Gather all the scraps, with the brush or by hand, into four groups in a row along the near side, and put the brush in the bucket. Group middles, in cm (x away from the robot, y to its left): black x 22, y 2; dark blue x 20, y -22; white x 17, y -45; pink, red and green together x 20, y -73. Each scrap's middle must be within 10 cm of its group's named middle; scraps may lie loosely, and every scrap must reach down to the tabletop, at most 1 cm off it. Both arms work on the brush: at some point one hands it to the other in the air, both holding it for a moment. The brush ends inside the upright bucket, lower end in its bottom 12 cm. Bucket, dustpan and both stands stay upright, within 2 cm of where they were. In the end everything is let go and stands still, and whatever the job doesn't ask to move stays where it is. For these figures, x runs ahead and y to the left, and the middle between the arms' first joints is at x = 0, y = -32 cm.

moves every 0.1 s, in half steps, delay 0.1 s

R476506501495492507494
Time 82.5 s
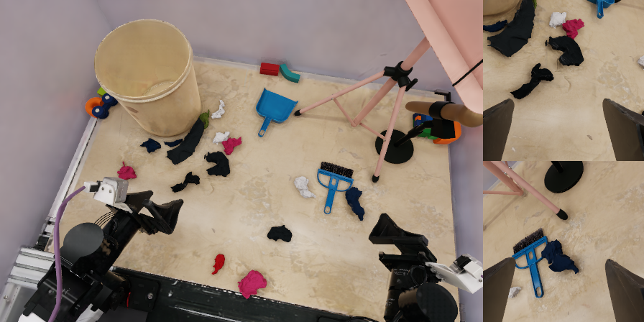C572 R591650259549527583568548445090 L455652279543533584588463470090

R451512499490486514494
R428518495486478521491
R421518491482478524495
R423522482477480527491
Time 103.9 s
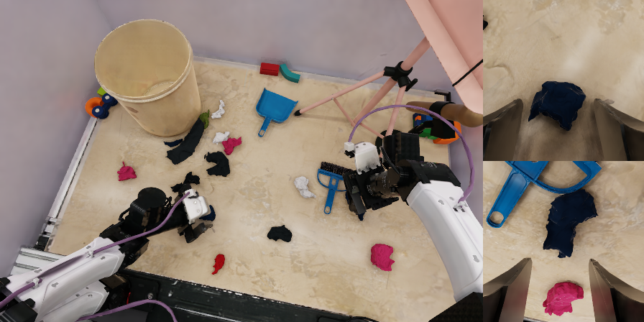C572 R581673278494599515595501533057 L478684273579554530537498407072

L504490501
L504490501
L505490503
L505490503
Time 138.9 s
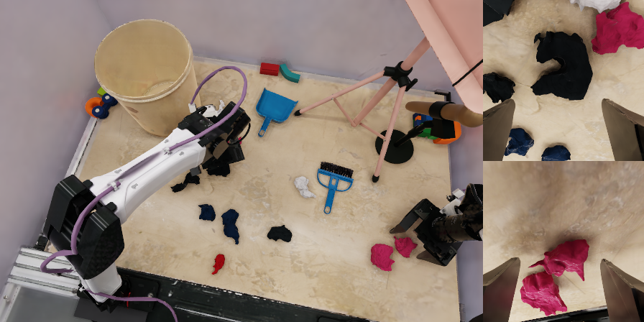C572 R613684252500600500566500425081 L482675306488595530595502532088

R497504496
R497502496 L502496502
R497502496 L502496502
R498502498 L502496502
R498504498 L502496502
R498502498 L502496502
R498502498 L507506507500514498500
R498502498 L512516510500528498500
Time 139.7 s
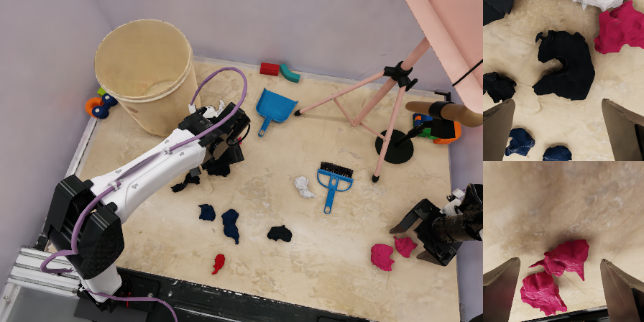C572 R613684252500600500566500425081 L482675305488595530595503531088

L512528510500532498500
L514538508500532498500
L513544506499524496500
R498502498 L514546508501516496500
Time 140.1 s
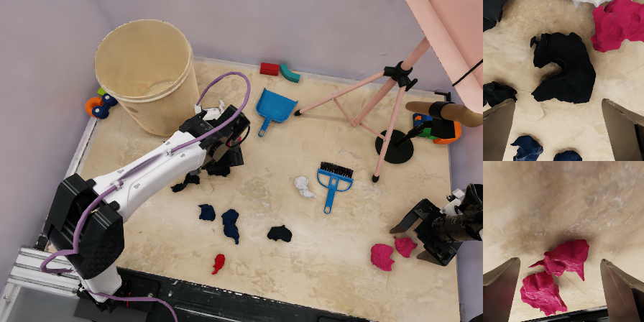C572 R613684252500600500566500425081 L482678305490595531598504520088

L514548510501508496495
L514550510501506496495
L514548510499504496495
L511550506497504496492
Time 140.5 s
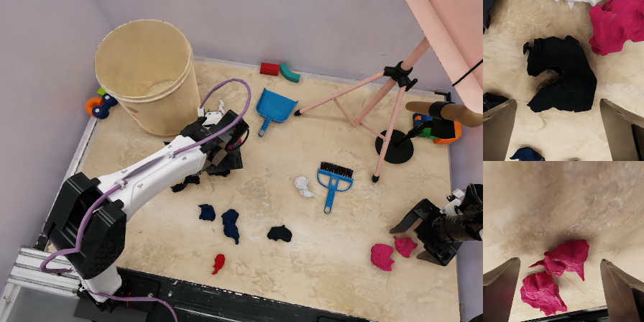C572 R613684252500600500566500425081 L482682306492594533599502516084

L509544504496502499495
L509538502496502499492
L509532502496502499492
L509528502496502499495
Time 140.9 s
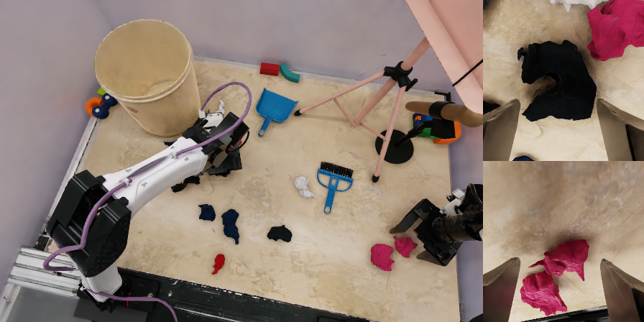C572 R613684252500600500566500425081 L483684306493594533599502515076

L506528501496502499492
L506528499496502499492
L506526499496502499495
L502516500496502499492
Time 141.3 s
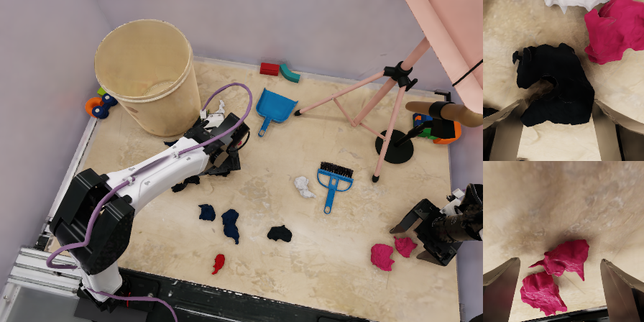C572 R613684252500600500566500425081 L483686306494594533599502515065

L502510500498500498492
L502510498498500500492
L498510498498500502492
L496510499498500502495
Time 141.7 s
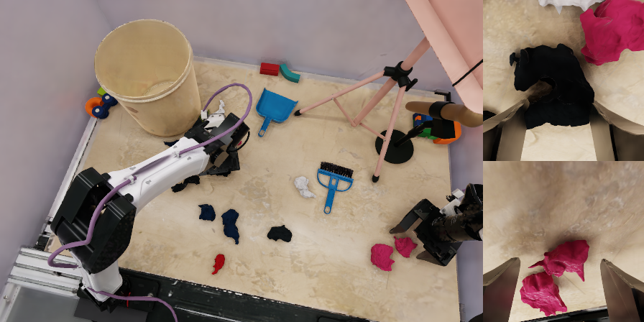C572 R613684252500600500566500425081 L484686307495595532599500514059

L496510499498500502495
R500476498 L501484496498500502506
R500450498 L504460491
R493416505504494497500 L508430490
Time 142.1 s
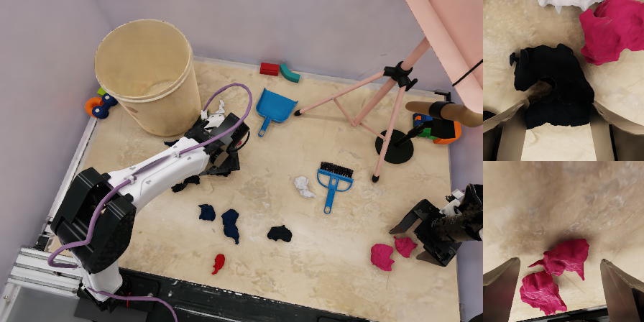C572 R612684252499600499566500425081 L484686307495595532599500514059

R490384520513488491500 L510402490
R474386534520480486495 L512380490506498497500
R455398541525472483495 L506370480511498492500
R448424538522470486500 L501374471513498491500
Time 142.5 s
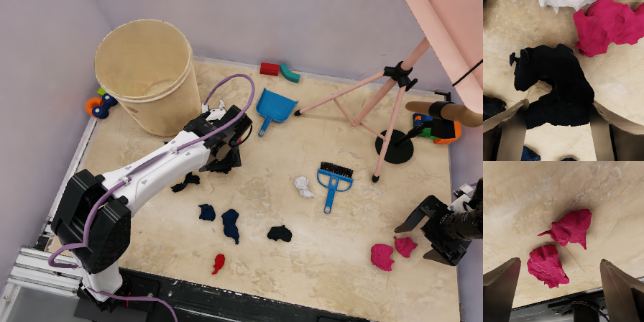C572 R610673253501600501569500428078 L485679307494595531599502514059

R441452544522468486494 L490370469518496486500
R438470547524464485495 L481376467520496486500
R454480537520474488500 L481406473516496489500
R454488545524470487495 L469432465513496491500
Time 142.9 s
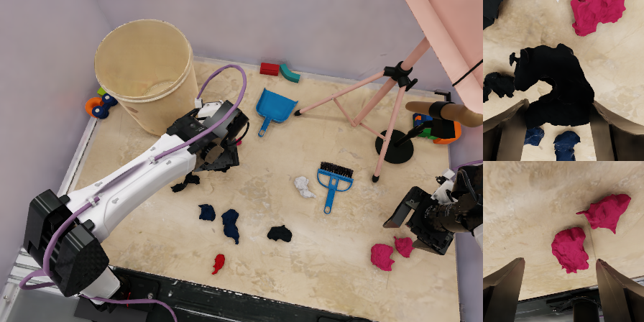C572 R599667258504600508581502441071 L484666304499593536599496513059

R456490557528470487495 L463452464513496493500
R467492551526474487500 L466464470509496496500
R454492560526468487500 L468458480515496491500
R455490564528466487500 L469452490520496488500
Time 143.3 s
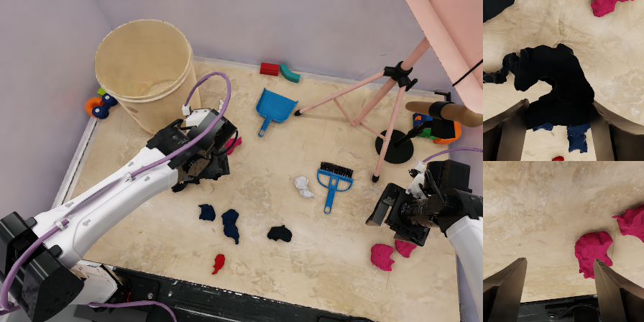C572 R590669262504599513588503453067 L479663298500593537599495513059

R464490558526470489500 L471462487519496490500
R453490562526464489500 L463462487519496490500
R452490566524462489500 L463460489520498490500
R457490561523466492500 L464466491519498492500
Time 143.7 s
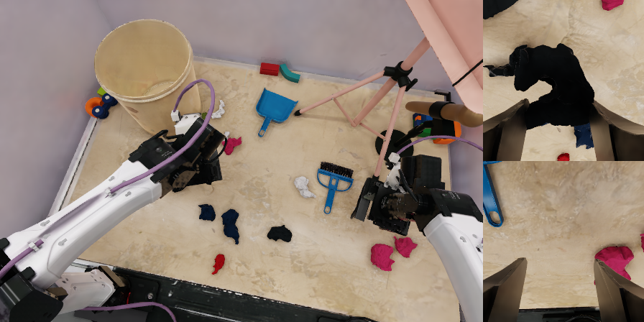C572 R582670267503598519594504467067 L474662294502592540599492514058

R447494565519462492500 L457466486517498495500
R446496569515462493500 L452466485517500495500
R452494568515466493500 L454470484515500495500
R443490576515462493500 L443472476512500498500
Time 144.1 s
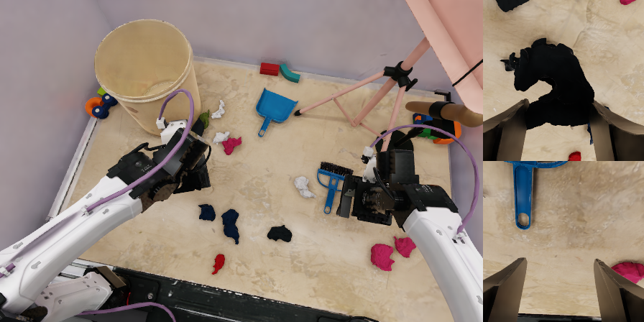C572 R573672272500598521599503485067 L467662290502591542599491514058

R440486579515462495500 L439472471510500498500
R449484573513466495500 L444478472508500498500
R450488567509468496500 L438488465502502502500
R456488555507472497500 L435496459497502505500
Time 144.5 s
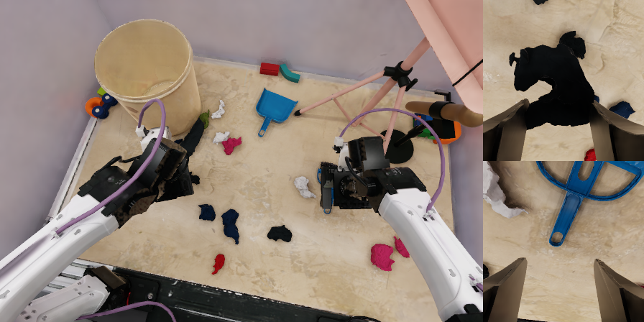C572 R563673279497598522600502502067 L458661286501589545598491515058

R453488554506472497500 L427508449489504508500
R451490550504472497500 L429526446485504509500
R450490546502472498500 L437540449483504509500
R457490543500474498500 L449544457485504507500
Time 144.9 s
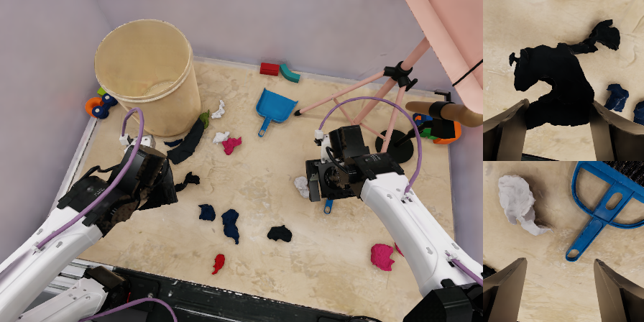C572 R556674285496598520599502514067 L448665281498592540599495516058

R460488538500476498500 L465550468487506507500
R464488535500480498500 L481548483493506503500
R465488531502482498500 L491544494498504500500
R474488525502486498500 L498530502
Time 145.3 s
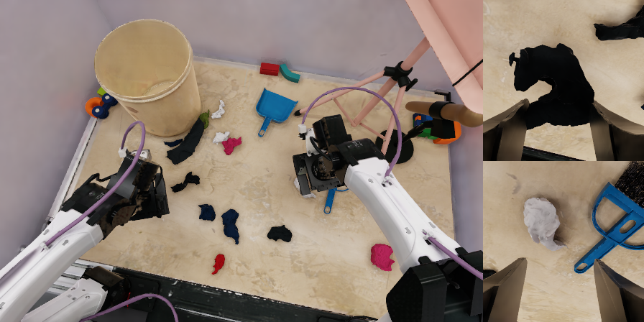C572 R550675289495598517597501524067 L441674274493595530599502515058

R478488523502486500500 L502524508
R482488522504488499500 L507518513507502497500
R482486524504488499500 L507520513506502497500
R480486524504490499500 L504518511506500497500
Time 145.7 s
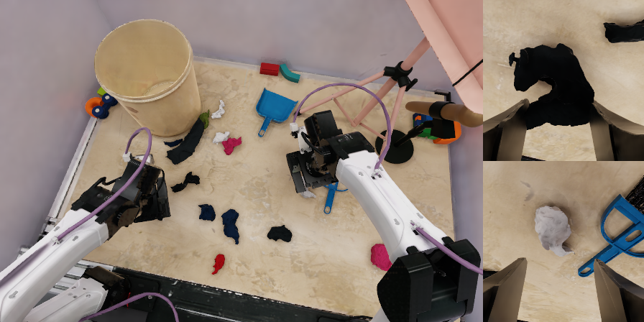C572 R548675291495599514596501528067 L441680274493595529599503515058

R482486522506490499500 L504510511506500497500
R487488519506492501500 L504506509507500497500
R493488516506494501500 L504506509507500497500
R495486515506496501500 L503510507506500497500
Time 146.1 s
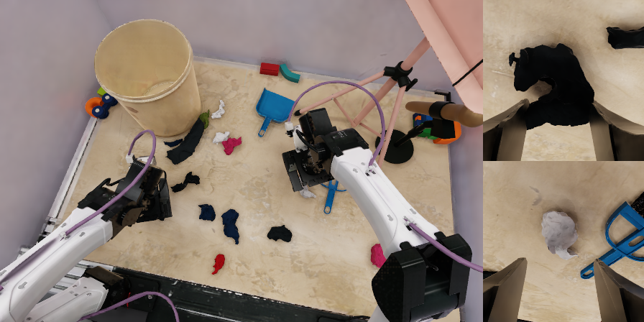C572 R546675291495599513595501530067 L441683274493595529599502515058

R495486517508496500500 L503510507
R495486517508496500500 L503504507506500497526
R495488517508496500500 L503498507506500497526
R495490515506496501500 L503492507506500497520
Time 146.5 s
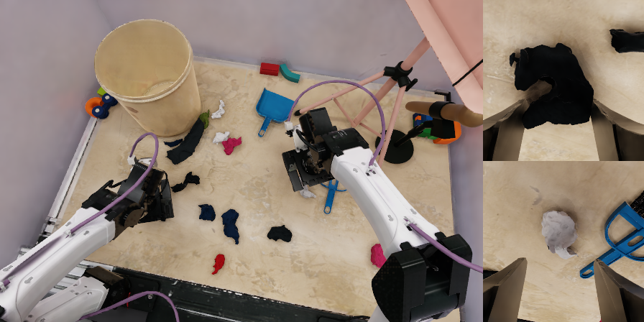C572 R546675292495599513595501531067 L441686274493595529599502515072

R496494509 L503490507
R497496505 L503490507
L503490507
L503492506
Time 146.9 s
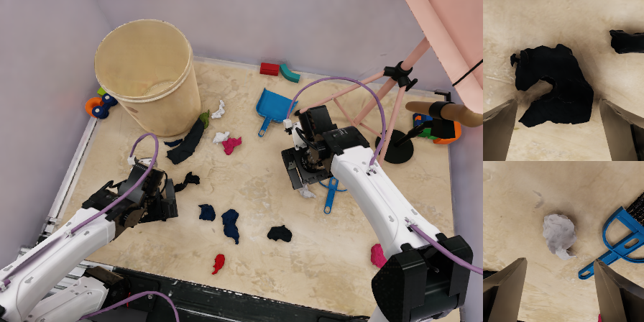C572 R545674293494599515595500533067 L441686274494595530599502515083

L503492507
L503492506
L503492506
L503494504
L500496502
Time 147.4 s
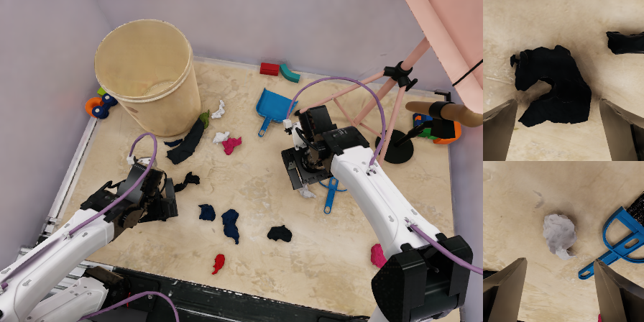C572 R545674293494599515595500533067 L441685275494595531599501515083

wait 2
R501516494
R502532489
R502548487
R501556485
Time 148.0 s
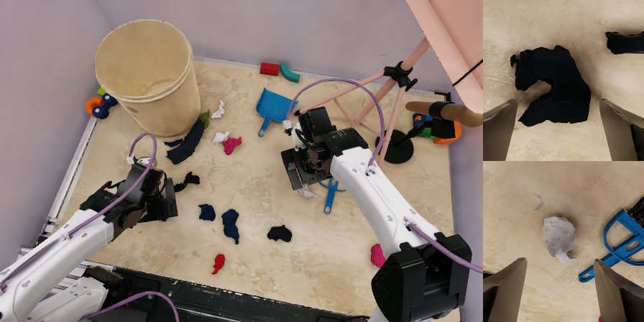C572 R545676292494599515595500533067 L441685275495595531599501515083

R499550496502502502495
R498548502504502501495
R498544502504502501492
R498544500502502500492
